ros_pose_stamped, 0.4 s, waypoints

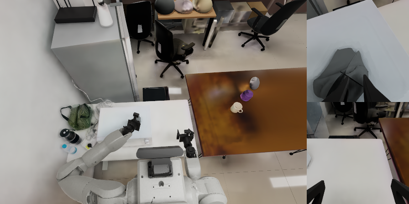R 441 -234 264, 92 4 -38, 4 -100 -1, 89. L 520 147 310, 65 -26 -71, -38 -93 -1, 19. Camera 36 30 1490, 49 -2 -87, -4 -100 0
right_pose: {position: {x: 0.4408, y: -0.2335, z: 0.2644}, orientation: {x: -0.831, y: -0.013, z: -0.556, w: 0.017}}
right_gripper: {position: 0.0891}
left_pose: {position: {x: 0.5198, y: 0.1474, z: 0.3096}, orientation: {x: 0.908, y: -0.181, z: 0.371, w: 0.069}}
left_gripper: {position: 0.0190}

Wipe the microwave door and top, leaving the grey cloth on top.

left_pose: {position: {x: 0.5034, y: 0.1581, z: 0.3726}, orientation: {x: 0.889, y: -0.180, z: 0.415, w: 0.074}}
left_gripper: {position: 0.0521}
